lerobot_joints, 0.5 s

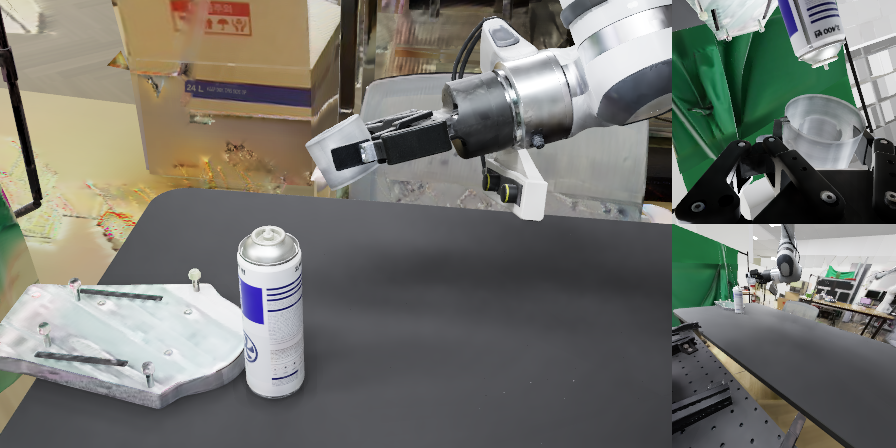R joints -7 45 23 -94 62 99 -113, 550 372 239, -38 90 -21, -89 -29 35, 58. Camera -153 218 617, 82 18 -54, 22 -98 0
{"j1.pos": -6.5, "j2.pos": 44.6, "j3.pos": 22.7, "j4.pos": -93.7, "j5.pos": 61.6, "j6.pos": 99.1, "j7.pos": -112.7, "grip.pos": 69}

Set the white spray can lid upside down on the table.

{"j1.pos": -3.2, "j2.pos": 45.8, "j3.pos": 18.2, "j4.pos": -90.4, "j5.pos": 61.6, "j6.pos": 96.2, "j7.pos": -55.1, "grip.pos": 22}
